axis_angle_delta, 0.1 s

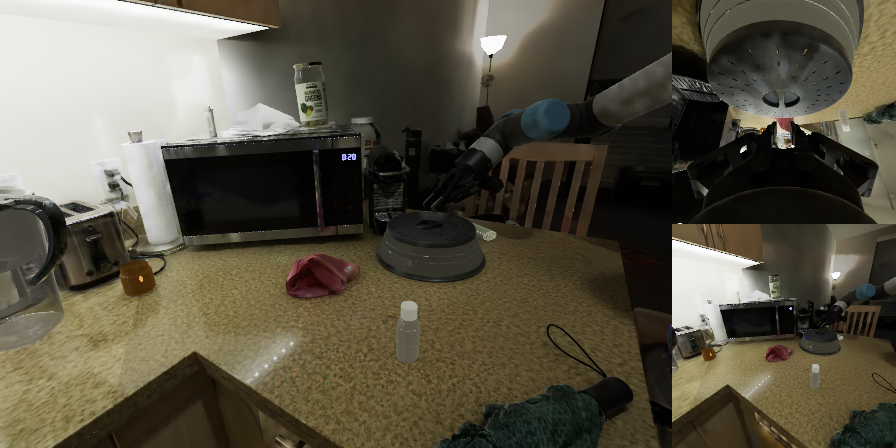R 574 -122 139, 44 69 -57, -85 53 0, 22. Camera 328 627 390, 54 -76 -36, -82 -57 -5

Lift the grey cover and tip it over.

position: 0.2 -0.1 -2.0; rotation: 0.93 0.00 0.37 0.2; gripper: 2.2
